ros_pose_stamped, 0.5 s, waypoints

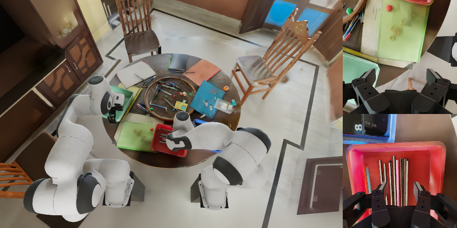R 270 -72 108, 0 4 -100, -98 22 1, 45. L 330 308 309, -1 -3 -100, -100 -2 1, 85. Camera -191 -30 1257, 50 1 -87, 2 -100 1
right_pose: {position: {x: 0.2697, y: -0.0717, z: 0.1079}, orientation: {x: -0.625, y: 0.781, z: 0.015, w: 0.011}}
right_gripper: {position: 0.0453}
left_pose: {position: {x: 0.3298, y: 0.3077, z: 0.3093}, orientation: {x: 0.713, y: -0.701, z: 0.004, w: 0.014}}
left_gripper: {position: 0.0849}

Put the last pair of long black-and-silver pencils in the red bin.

right_pose: {position: {x: 0.4255, y: 0.0192, z: 0.1175}, orientation: {x: -0.519, y: 0.853, z: 0.053, w: 0.002}}
